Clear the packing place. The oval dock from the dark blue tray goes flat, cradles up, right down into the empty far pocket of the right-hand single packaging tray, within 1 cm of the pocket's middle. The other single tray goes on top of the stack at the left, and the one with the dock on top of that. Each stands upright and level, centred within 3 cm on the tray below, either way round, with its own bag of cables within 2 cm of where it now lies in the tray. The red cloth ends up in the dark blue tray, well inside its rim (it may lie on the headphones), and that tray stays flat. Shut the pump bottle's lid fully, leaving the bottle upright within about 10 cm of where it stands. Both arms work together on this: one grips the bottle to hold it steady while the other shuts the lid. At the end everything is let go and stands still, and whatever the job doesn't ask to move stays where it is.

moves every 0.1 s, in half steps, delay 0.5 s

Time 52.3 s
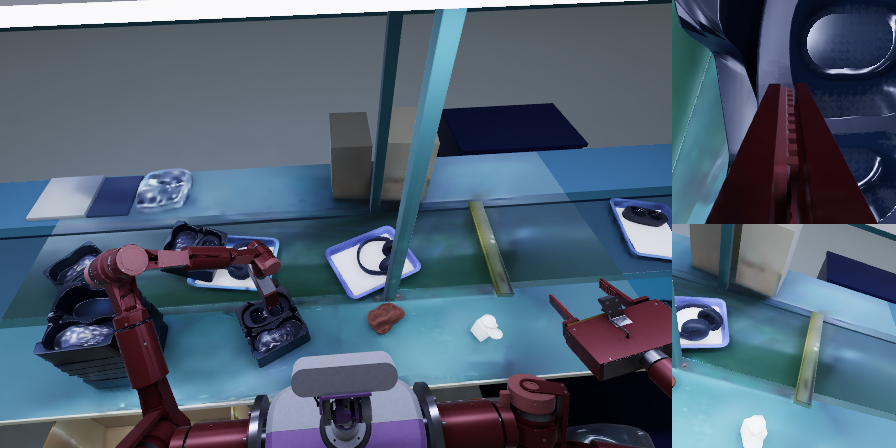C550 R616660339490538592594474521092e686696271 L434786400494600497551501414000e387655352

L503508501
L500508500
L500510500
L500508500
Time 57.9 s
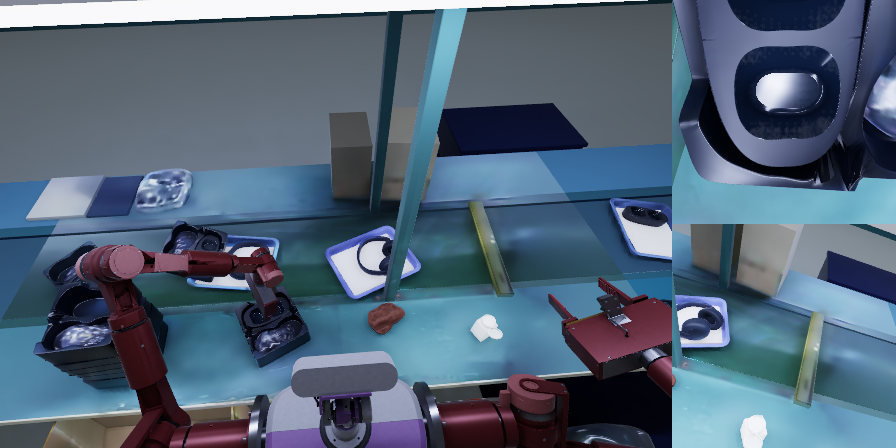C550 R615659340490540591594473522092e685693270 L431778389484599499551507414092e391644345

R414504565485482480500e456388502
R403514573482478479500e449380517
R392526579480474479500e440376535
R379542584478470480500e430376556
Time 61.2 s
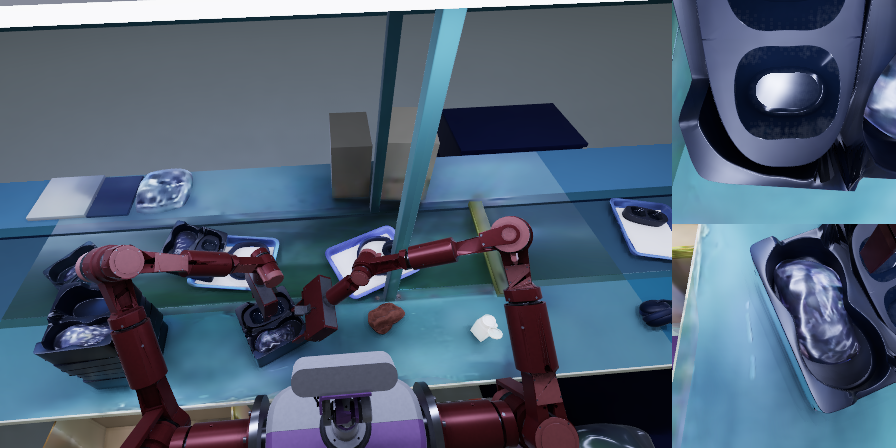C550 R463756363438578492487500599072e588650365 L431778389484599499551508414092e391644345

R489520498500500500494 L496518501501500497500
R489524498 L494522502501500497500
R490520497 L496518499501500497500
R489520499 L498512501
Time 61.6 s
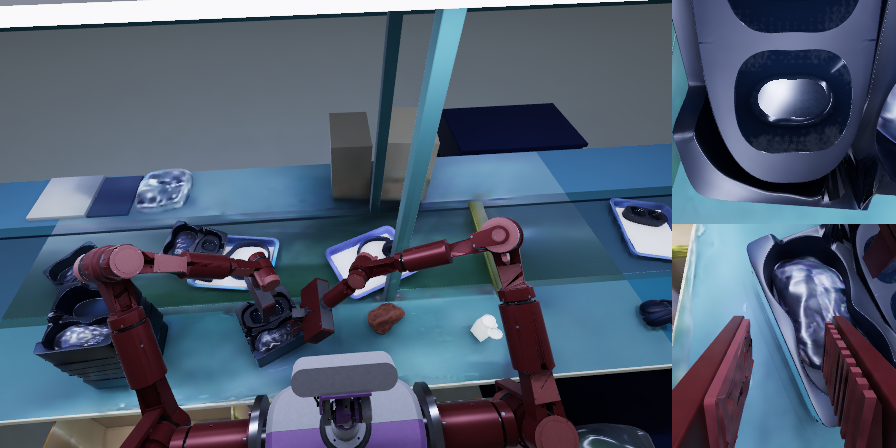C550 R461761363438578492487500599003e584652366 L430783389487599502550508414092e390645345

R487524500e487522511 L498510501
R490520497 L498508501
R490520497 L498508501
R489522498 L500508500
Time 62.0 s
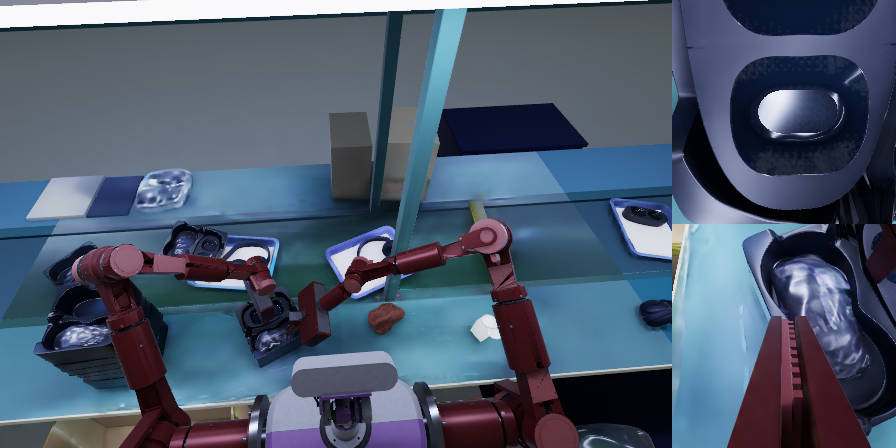C550 R459765362438578492487500599000e581655368 L429786389489599503550508414092e389646346

R489520498 L500506500
R491518499 L500506500
R491518499 L498506501
R491516499 L500506500
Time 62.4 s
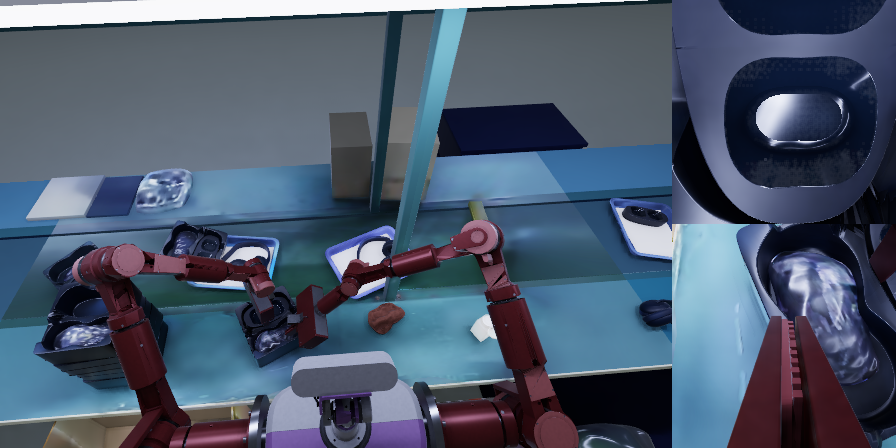C550 R457769362438578492487500599000e578657369 L429788390489599503550508414092e389647347

R492514501 L500504500
R494514500 L500504500
R495512498 L500504500
R495512498e499516509
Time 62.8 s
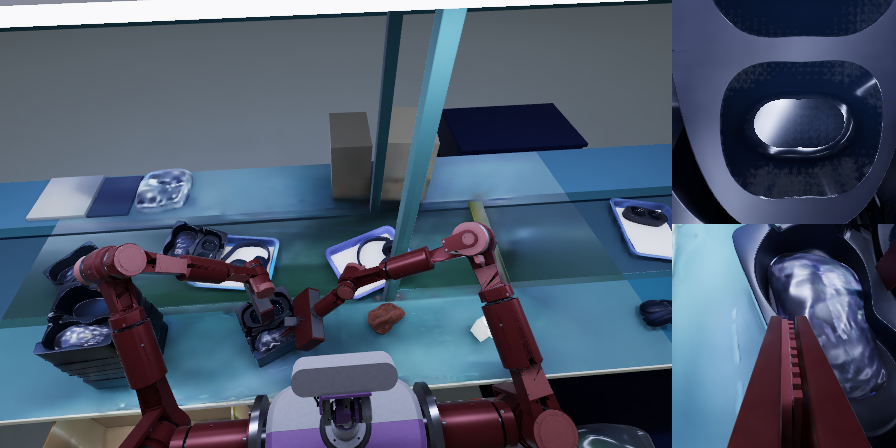C550 R454773362438578492487500599000e575660370 L429789390489599503550508414092e389647348

R494510500e501518508 L498502501
R496510499 L498504501
R496508499
R498506501
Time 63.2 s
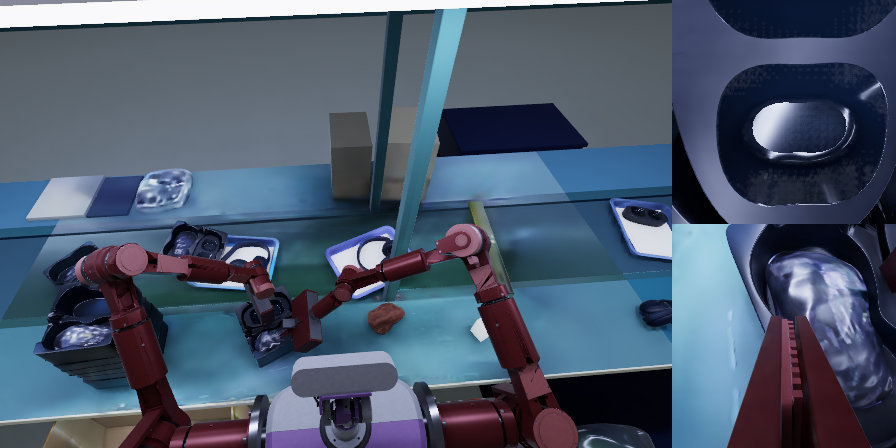C550 R453776362438578492487500599000e573662370 L429790390489599503550508414092e390648348

R497506499
R497506499
R496506499
R498506501
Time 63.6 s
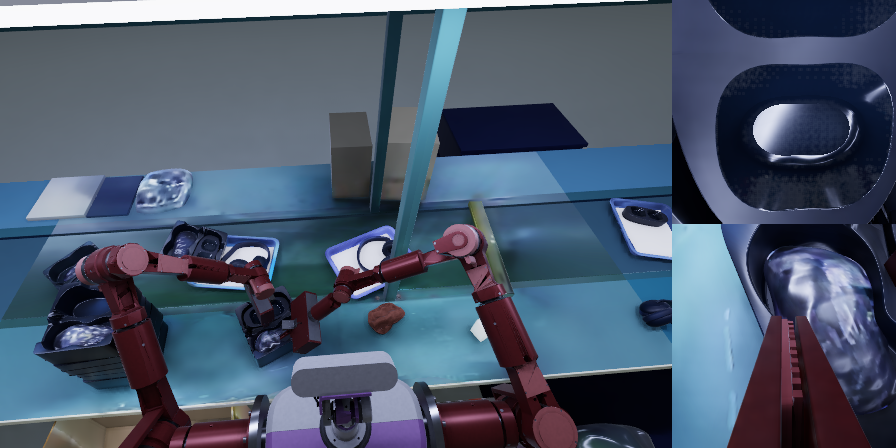C550 R452777362438578492487500599000e572664371 L428791390489599503550508414092e390648348

R498504501e505514509
R497504499e505516509
R497504499
R498504501
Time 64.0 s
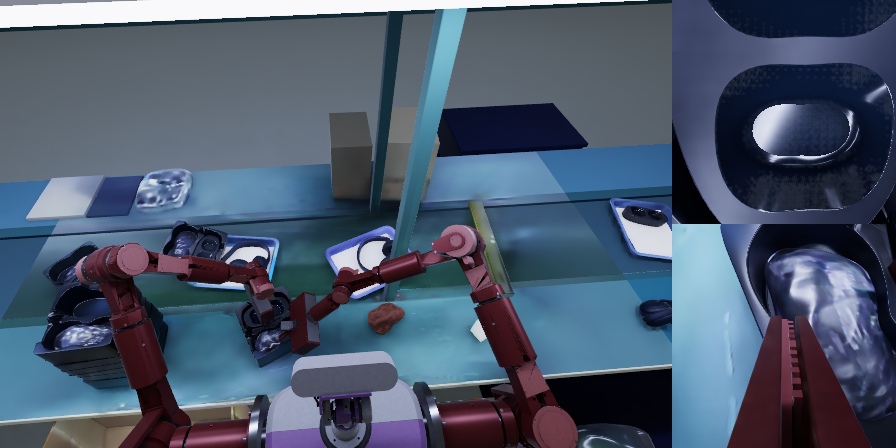C550 R451778362438578492487500599000e572666372 L428791390489599503550508414092e390648348

R498504501
R497506499
R497506499
R497504499
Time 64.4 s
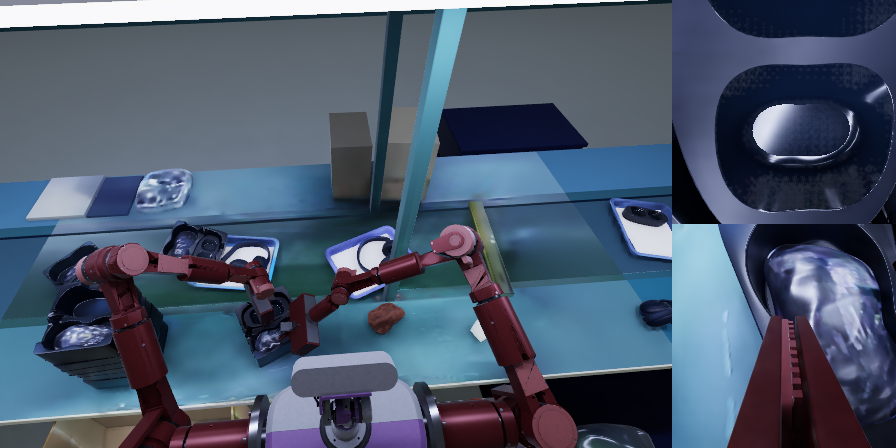C550 R451780362439579492487500599000e572667372 L428791390489599503550508414092e390648348

R498504501e504514507
R498504501e507516508
hold
hold
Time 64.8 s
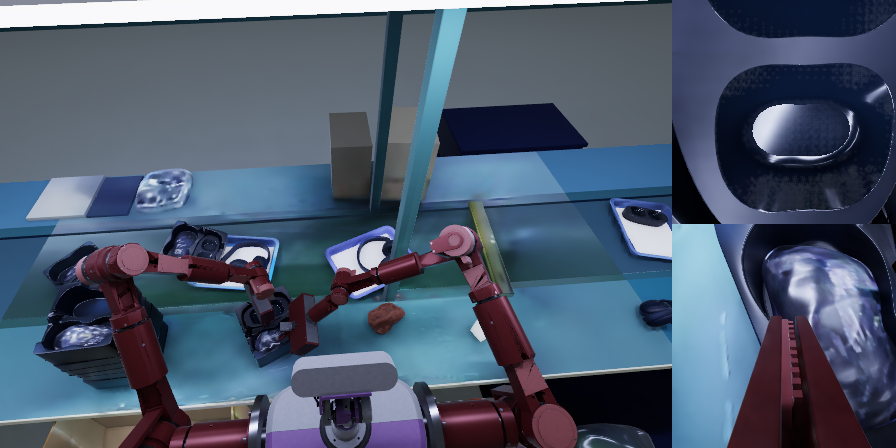C550 R450780362438578492487500599000e572668373 L428791390489599503550508414092e390648348

hold
hold
R500502500 L500502500
R500504500502502499500 L502504499
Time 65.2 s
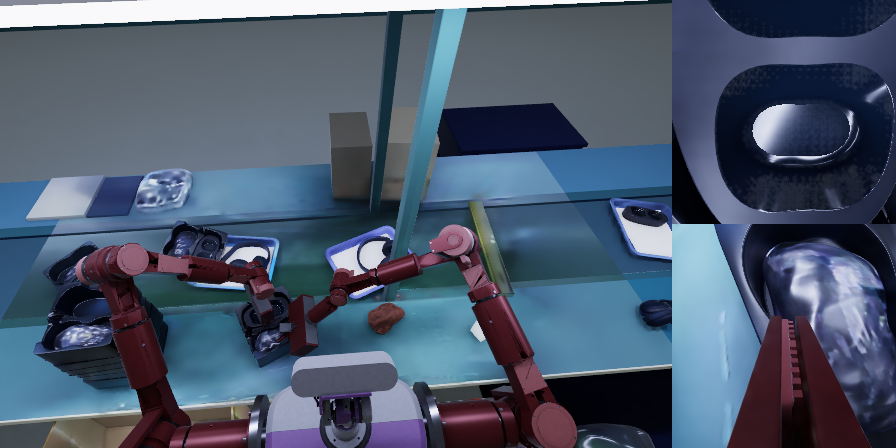C550 R450781362439579492487500599000e571670374 L428791390489599503550508414092e390648348

R500504500
hold
R501504497e506512506 L499502498501498497492
R501504497e507516508 L501502497501498497492
R501504497 L501500497
R502504499 L501502497
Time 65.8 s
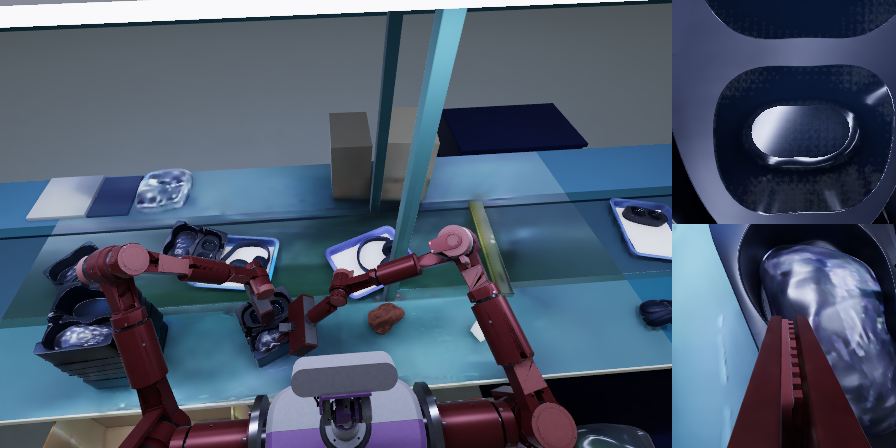C550 R450782362438578493488500599000e571670374 L428791390489599503550508414092e390648348

L502502499500500500460
L501500502500500500460
L499498498500500500460
L499496498500500500460
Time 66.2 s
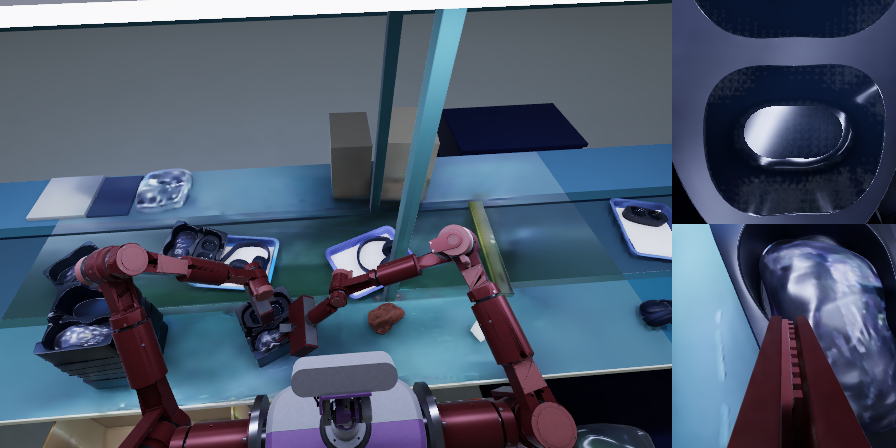C550 R450783362439579493488499599000e572671374 L429791389490599503551508414085e390648348

L500498500500500500460
hold
hold
hold
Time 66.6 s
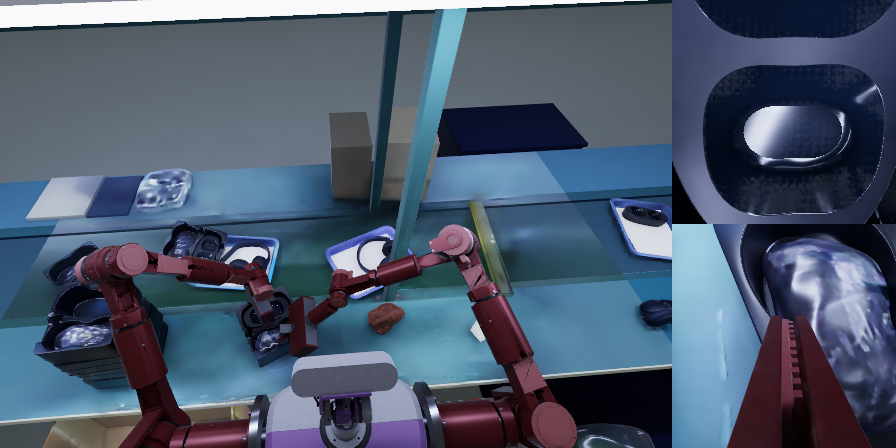C550 R450783362439579493488499599000e572671374 L429791389490599503551508414081e390648348

hold
R498502501
R500504500
R500506500
R500506500e507518508
R499506498e510520509
R497504499498498501500
R500504500
R501504502e501506502
R500504500
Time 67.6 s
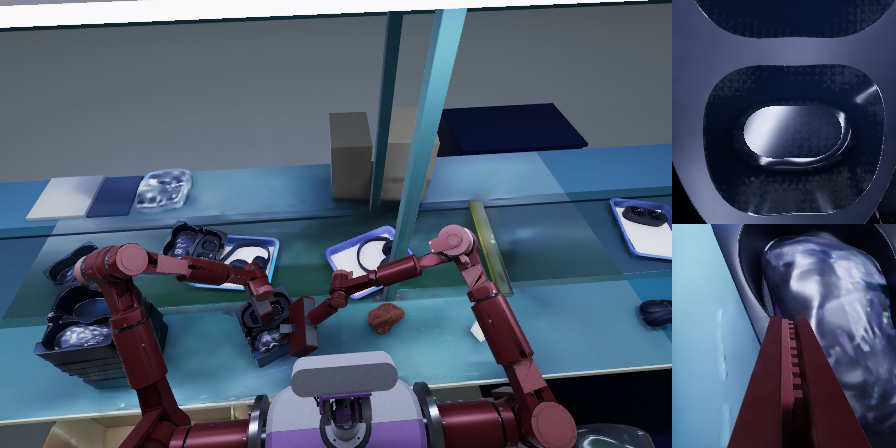C550 R450784361439579493488499599000e572673375 L429791389490599503551508414081e390648348

R500506500
R500506500
R500506500
R500506500e506516506
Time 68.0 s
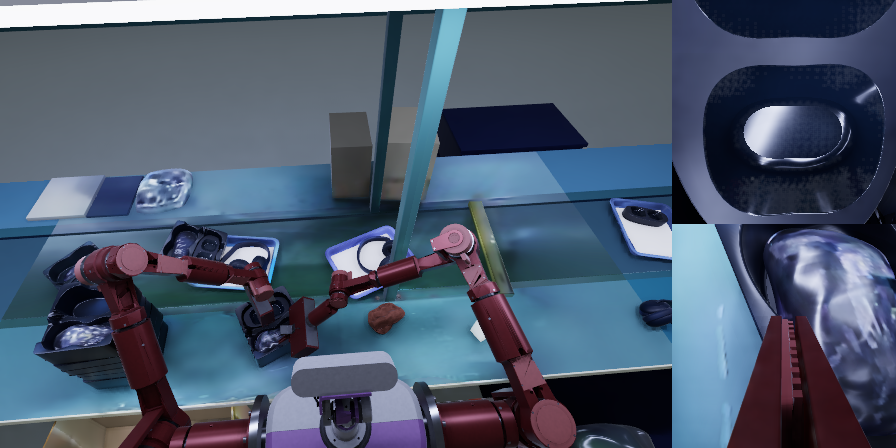C550 R450785361439579492487500599000e573676376 L429791389490599503551508414081e390648348

R500500500
R500500500
hold
hold
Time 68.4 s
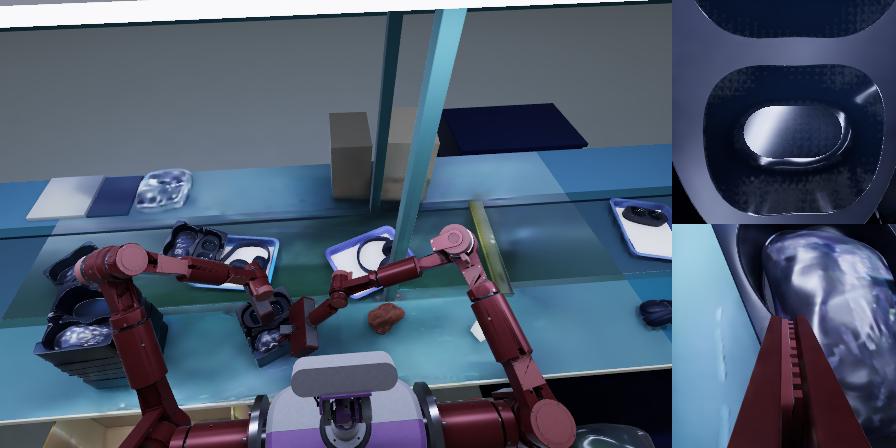C550 R450785362438578492488500599000e573677376 L428791389490599503550508414081e390648348

L500498500497498499490
L500496500492498496490
L502494499492498494490
L502494499492498494490
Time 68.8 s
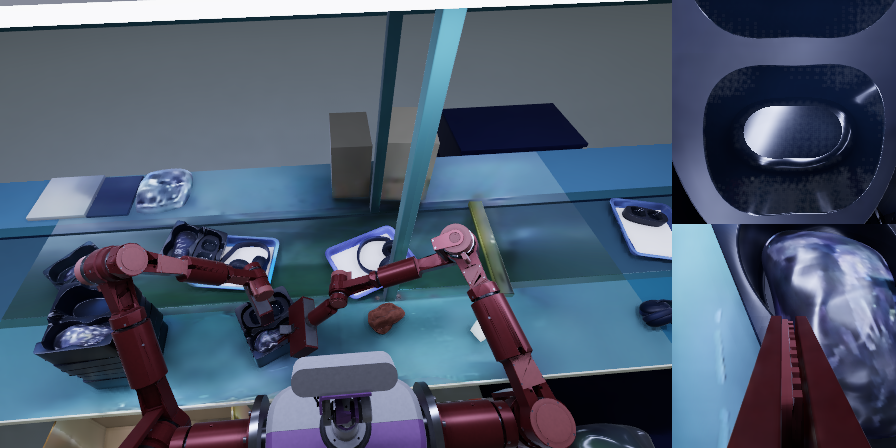C550 R450785361438578492488500599000e574678377 L428791389489599503551508414081e388648348

L502494499494498489490
L501494497495498480490
L500496500501500478490
L500498500508500480490
L500498500504500488490
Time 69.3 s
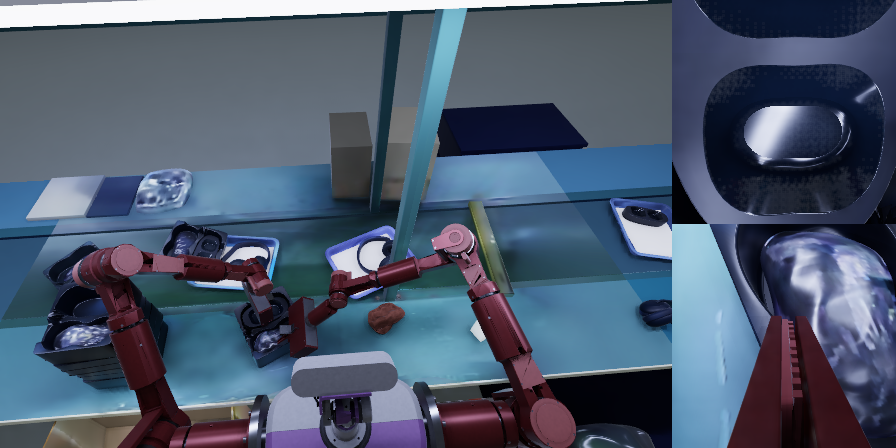C550 R450785361438578492488501599000e574678377 L428790388492600497552502414081e384651348

hold
hold
hold
hold
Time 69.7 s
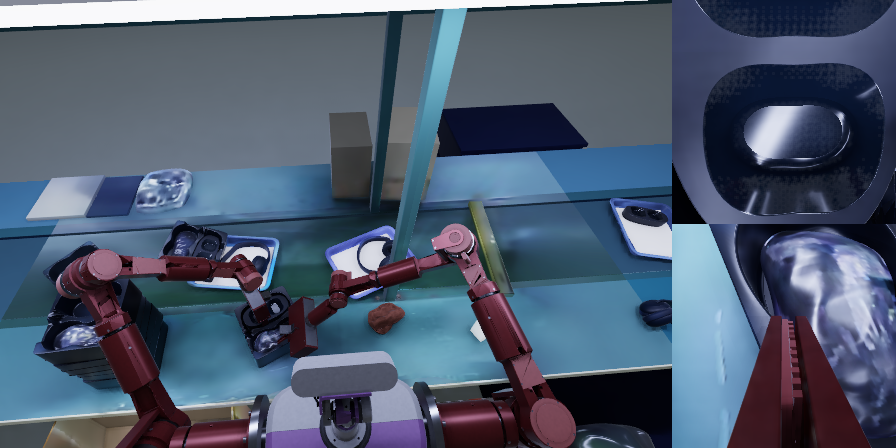C550 R450785361438578492488501599000e574678377 L429790389506600499553496415081e374653346

L500502500
L500504500502502499490
L497504499
L497504499
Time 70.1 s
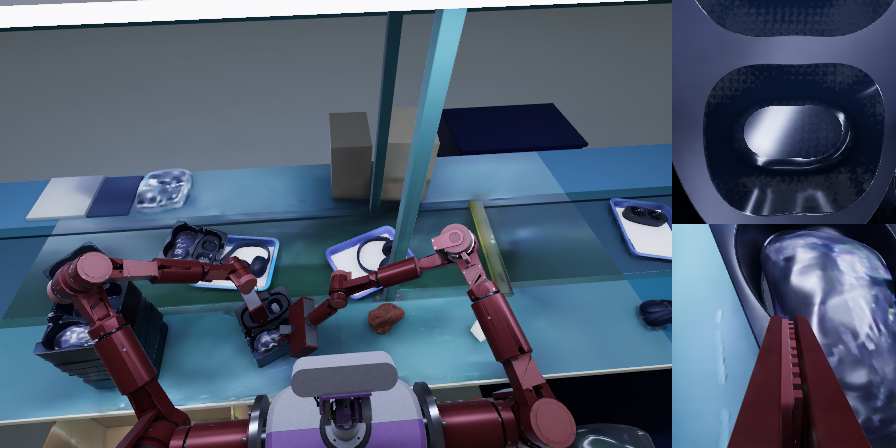C550 R450785361438578492488501599000e574678377 L429789389508600499553495415081e371653345

L500504500
L500504500
L500504500
L500500500
hold
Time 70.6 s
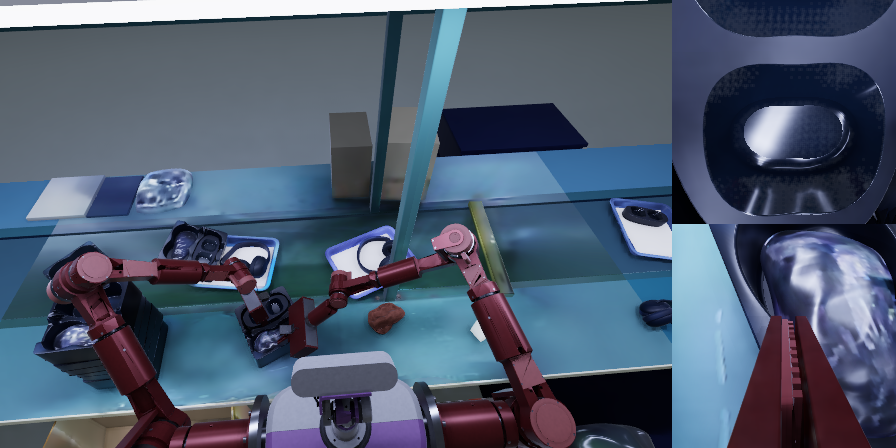C550 R450785361438578492488501599000e574678377 L428790389508600500552496415081e371653345

hold
hold
L500502500500500500514
L500500500500500500511
L500500500500500500507
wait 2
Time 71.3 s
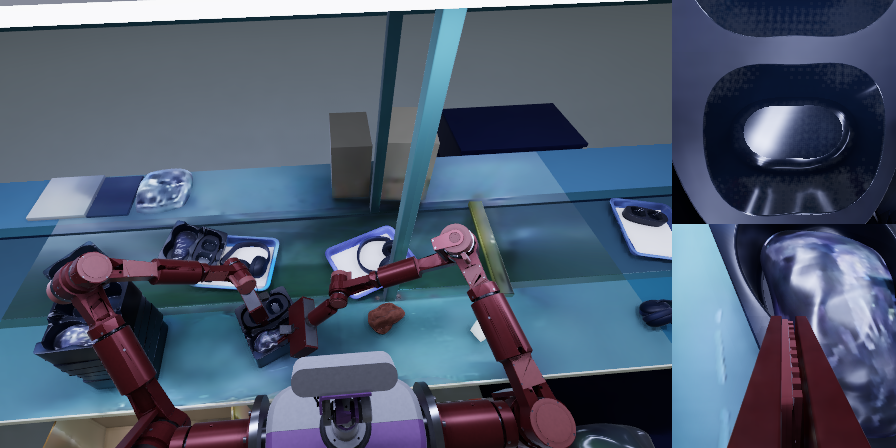C550 R450785361438578492488501599000e574678377 L429790389508600500552496415081e371653345

hold
hold
L503492501
L505486502
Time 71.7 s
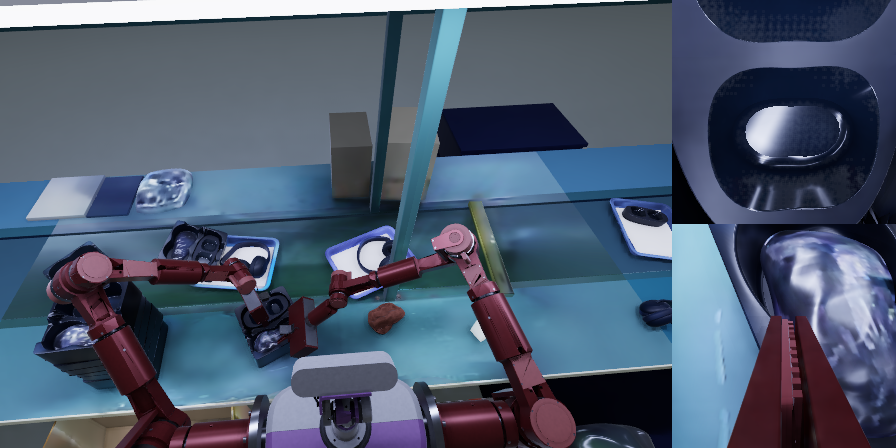C550 R450785362438578492488501599000e574678377 L429790389509600500552496415092e371653345

L508484506
L513484508
L508490506
L503498501
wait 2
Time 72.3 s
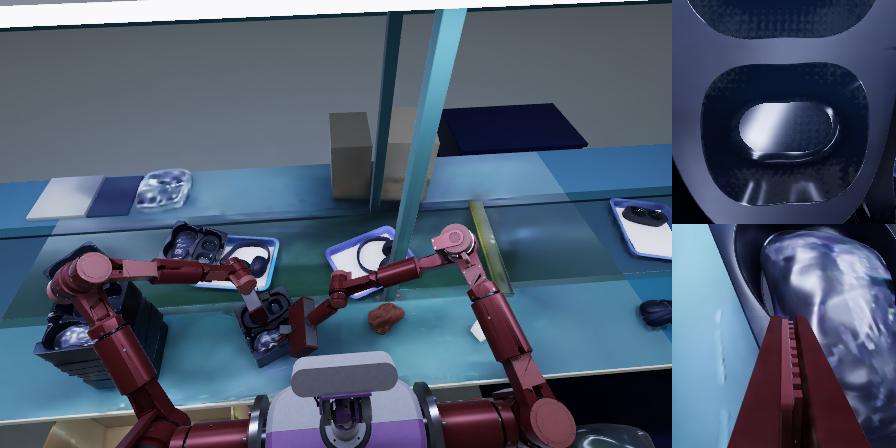C550 R450785362438578492488501599000e574678377 L430788389508600499552495415092e371653345

L508500510502498506500
L515502518502498512500
L513508514502500512500
L509514508501500508500
